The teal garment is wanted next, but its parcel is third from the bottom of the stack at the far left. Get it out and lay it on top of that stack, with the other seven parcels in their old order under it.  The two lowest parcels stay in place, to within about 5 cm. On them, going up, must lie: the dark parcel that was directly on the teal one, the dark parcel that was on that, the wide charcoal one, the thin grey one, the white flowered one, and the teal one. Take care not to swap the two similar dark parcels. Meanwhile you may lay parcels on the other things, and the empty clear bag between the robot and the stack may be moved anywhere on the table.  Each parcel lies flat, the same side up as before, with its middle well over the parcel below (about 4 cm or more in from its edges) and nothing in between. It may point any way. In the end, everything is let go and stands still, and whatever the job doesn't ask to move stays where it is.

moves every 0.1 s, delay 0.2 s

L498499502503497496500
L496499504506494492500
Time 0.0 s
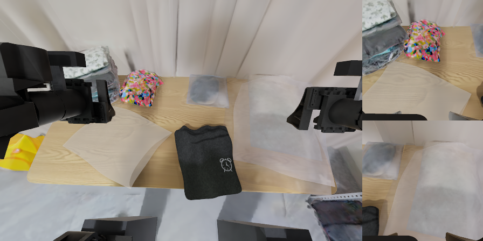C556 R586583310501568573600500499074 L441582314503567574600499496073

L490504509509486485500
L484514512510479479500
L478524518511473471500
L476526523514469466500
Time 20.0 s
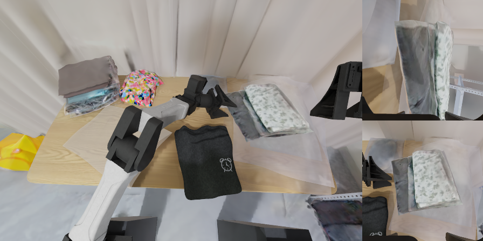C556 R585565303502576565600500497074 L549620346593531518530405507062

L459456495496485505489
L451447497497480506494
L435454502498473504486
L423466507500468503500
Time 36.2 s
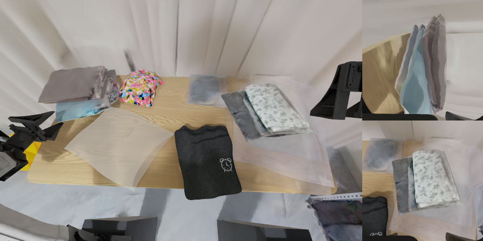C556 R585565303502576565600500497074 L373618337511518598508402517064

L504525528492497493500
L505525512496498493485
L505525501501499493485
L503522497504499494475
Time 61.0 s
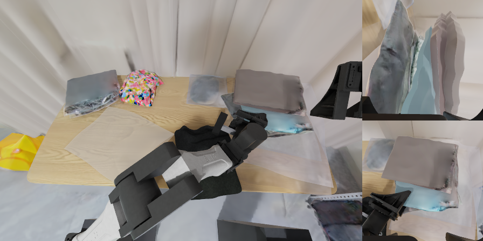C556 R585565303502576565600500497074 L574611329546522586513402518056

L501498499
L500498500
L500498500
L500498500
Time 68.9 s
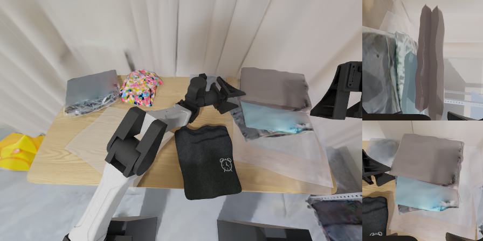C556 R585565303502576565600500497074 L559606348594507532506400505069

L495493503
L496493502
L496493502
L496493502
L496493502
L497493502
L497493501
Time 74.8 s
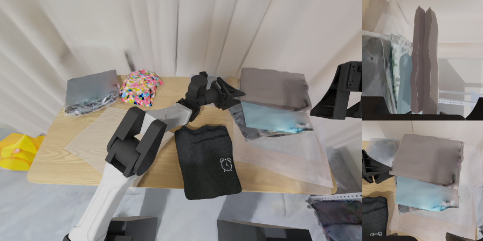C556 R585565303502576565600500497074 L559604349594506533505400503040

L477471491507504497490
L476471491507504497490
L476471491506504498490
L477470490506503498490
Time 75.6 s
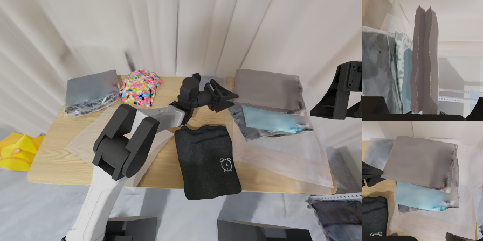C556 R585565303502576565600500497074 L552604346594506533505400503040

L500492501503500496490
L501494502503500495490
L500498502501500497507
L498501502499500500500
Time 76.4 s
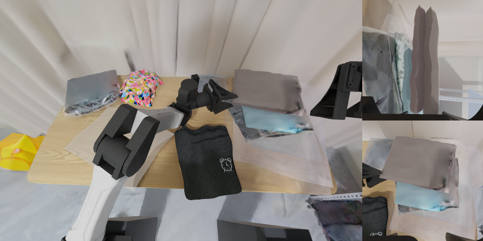C556 R585565303502576565600500497074 L551605346594504533503400502073

L498499502
L498499502
L499498501
L500497500
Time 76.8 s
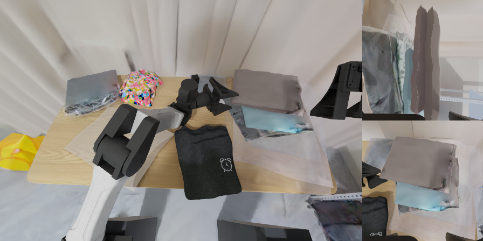C556 R585565303502576565600500497074 L551605346594505533504400503074

L500498500
L500498500
L500497500
L500498499
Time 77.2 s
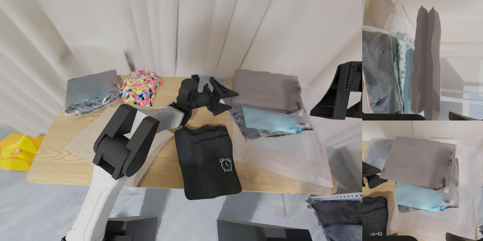C556 R585565303502576565600500497074 L551605346594505533504400504074

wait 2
L502501501
L504503502
L506504504500499500500
L507508505
L508513506497498501500
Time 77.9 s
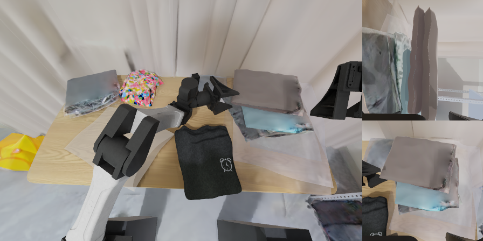C556 R585565303502576565600500497074 L552603347594504533503400502074

L509516506496497502500
L511515505496497502500
L513512504497498502500
L513508503
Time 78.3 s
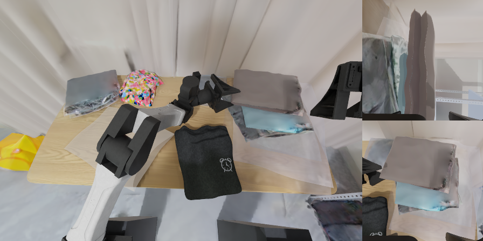C556 R585565303502576565600500497074 L553603349594504534504400502074

L512506503499499501500
L508508502
L505511502
L503514501497498501500
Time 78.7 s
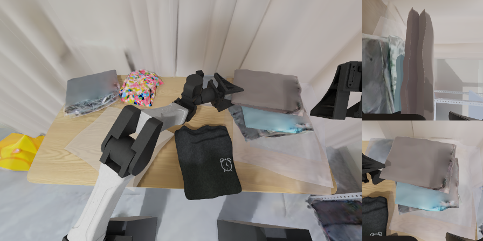C556 R585565303502576565600500497074 L556602350594503534503400501074

L503513501497498501500
L503513501498498501500
L503511500
L503508499
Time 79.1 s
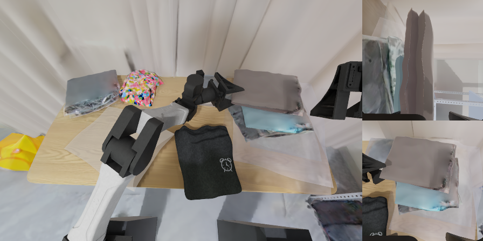C556 R585565303502576565600500497074 L556603350594504535504400501074

L501503499
hold
hold
hold
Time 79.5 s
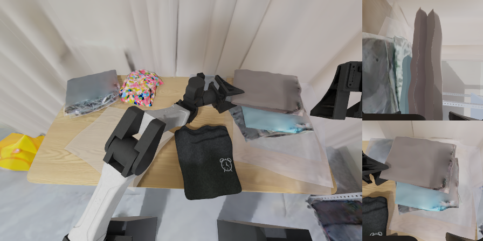C556 R585565303502576565600500497074 L557605350593505535504400503074

hold
L499499500500500500462
L499499500500500500462
L499499500500500500476
L499500500500500500493
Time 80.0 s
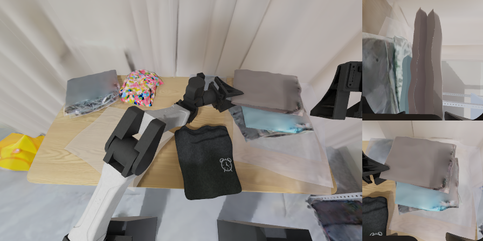C556 R585565303502576565600500497074 L557605350593505535504400503044

L499500500499500500493
L499500500499500500493
L499500500500500500460
hold
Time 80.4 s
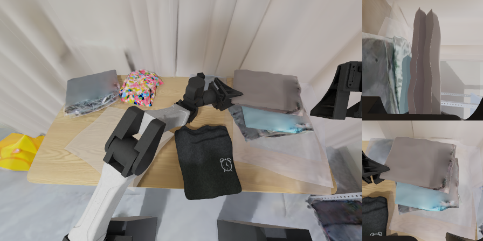C556 R585565303502576565600500497074 L557605350593505535504400503044

hold
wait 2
L499482498503501496490
L499465497507501493490
L499459498506501491490
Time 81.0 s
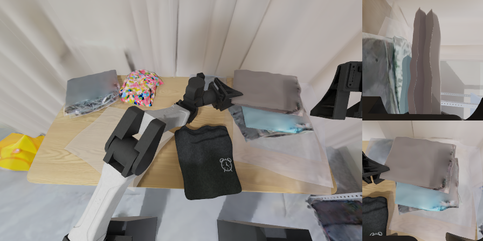C556 R585565303502576565600500497074 L557605350593505535504400502043

L500454499505501489490
L500454499504501489490
L501454499505501490490
L500458499505500491490
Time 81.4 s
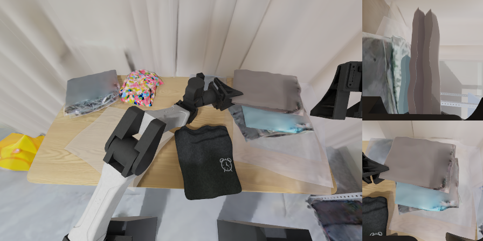C556 R585565303502576565600500497074 L557603350593502536500400503042

L500459500506500492490
L500460500507500493490
L500460500507500493490
L500460500507500493490
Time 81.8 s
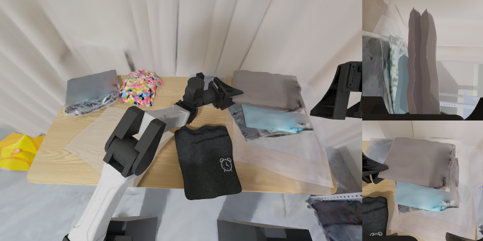C556 R585565303502576565600500497074 L557603350593501536499400505041

L500460500507500493490
L500461500508500493490
L500463500508500494490
L499464500508500494490
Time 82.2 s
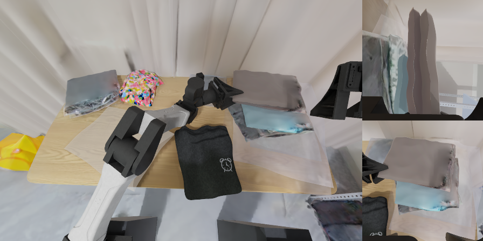C556 R585565303502576565600500497074 L557602350593501536499400506041

L500465500508500494490
L500466500508500494490
L500468500507500495490
L499473499507500495490
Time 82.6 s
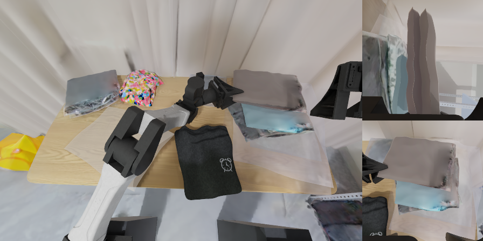C556 R585565303502576565600500497074 L557601350593500536498400506041

L499482499505500497490
L500493499503500498490
L500504500
L501512501497500502490
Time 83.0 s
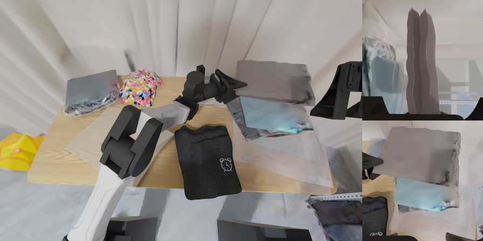C556 R585565303502576565600500497074 L557591350593492535493400498041

L500514501497500502490
L501513501497500502490
L501513501497500502490
L501513501497500502490
L500513501497500502490
L500512501497500502490
L501512501497500502490
L501512501497500502490
L501512501497500502490
L500511501
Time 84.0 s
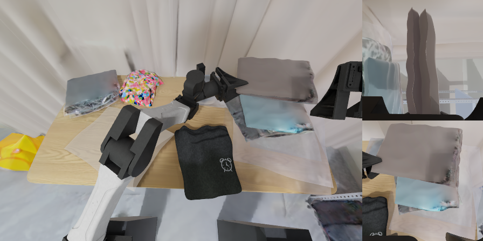C556 R585565303502576565600500497074 L557590350593491535492400497041

L500509501
L500508500
L500508500
L501508500
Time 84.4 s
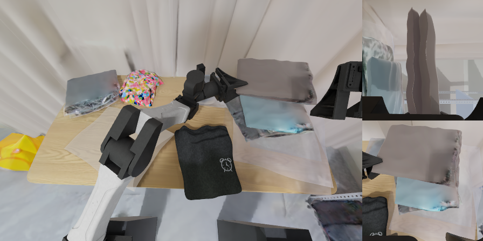C556 R585565303502576565600500497074 L557591350593492535493400498041

L500507500
L491514501499497502490
L480521503499494504490
L467515498499489504490
L455496496502485502490
L436466495508478500490
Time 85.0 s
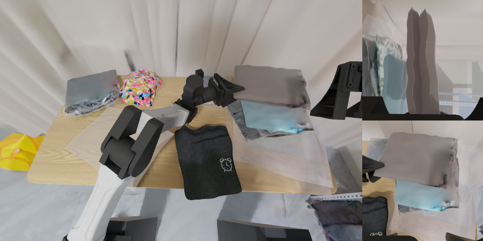C556 R585565303502576565600500497074 L556600349593498537496400504041

L423464495507474501490
L414466498508473501490
L411466500510473500490
L412468499511478500490
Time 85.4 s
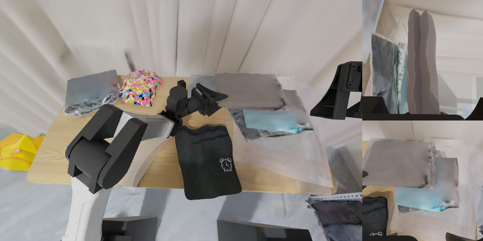C556 R585565303502576565600500497074 L535601343583505556500400509041

L414468495512483499490
L416467494511486498490
L417466494511488497490
L419463493512490497490
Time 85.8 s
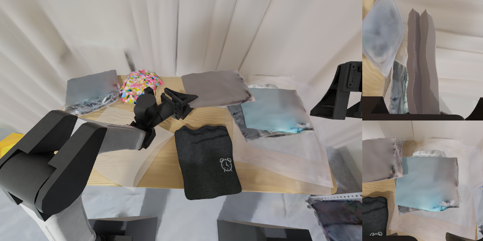C556 R585565303502576565600500497074 L509601343570508571501401511041

L421461491514492497490
L424461489515494497490
L427463487515496498490
L429473487512496498490
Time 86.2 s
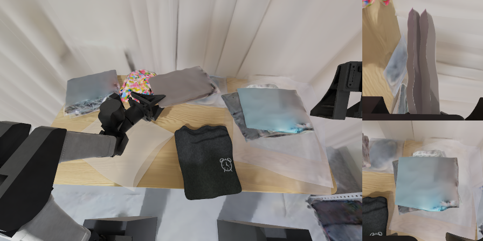C556 R585565303502576565600500497074 L480602344554510583498401513041

L430482488509497499490
L429481491510497500490
L428478494511497501490
L428481495510497501490
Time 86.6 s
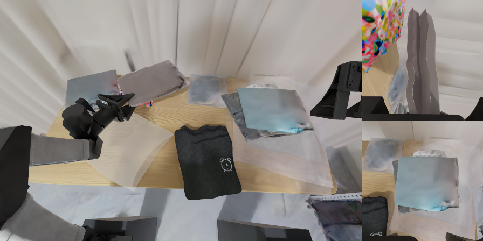C556 R585565303502576565600500497074 L452600344542506590494401510041

L429484496509498502490
L430490496507498502490
L432494496506498503490
L435502497505498503490
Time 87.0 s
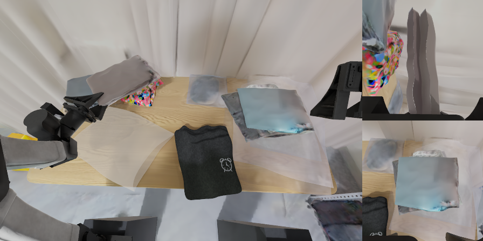C556 R585565303502576565600500497074 L424598344531502595492400505041

L437508498504497503490
L442518501503497504490
L445525503503496506490
L454532505502498506490
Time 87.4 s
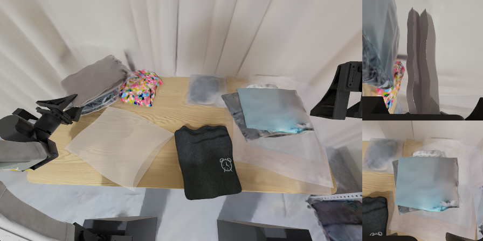C556 R585565303502576565600500497074 L399602344521500598492400502041

L461536506501499506490
L477537506499501505490
L489536505497503504490
L498523503498504505490
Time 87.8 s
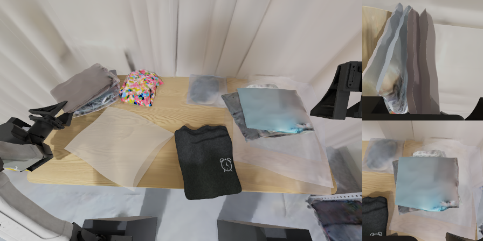C556 R585565303502576565600500497074 L381616346513503599492400504041

L501519500497504504490
L502516498497503502490
L502514498496503501490
L502514498496503500490
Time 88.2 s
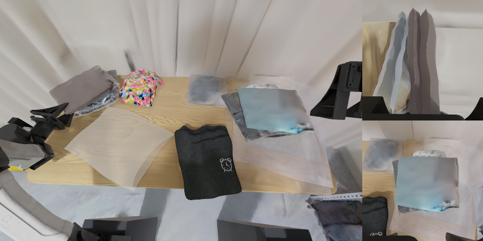C556 R585565303502576565600500497074 L380618348514502599498400502041

L502514498496503500490
L502514498496503499490
L502514498496503499490
L502513498496503498490
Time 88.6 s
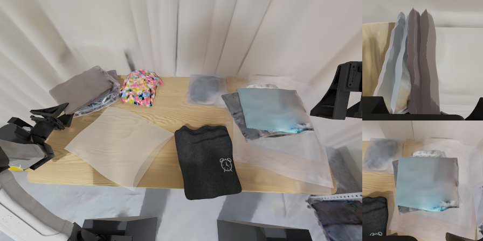C556 R585565303502576565600500497074 L380619348514502599501400502041

L503512497496502497490
L503512497495502496490
L504512497495501496490
L503511497496501496490
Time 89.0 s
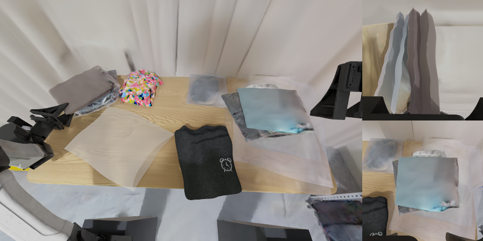C556 R585565303502576565600500497074 L380619348515502599502400501041

L503510497496501496490
L503510497496501496490
L503509498497501497490
L502508498497500497490
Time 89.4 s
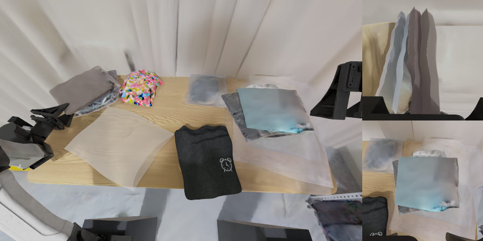C556 R585565303502576565600500497074 L380619348516502599502400502041

L501508498497500497490
L501507498498500498490
L501507499
L500506499
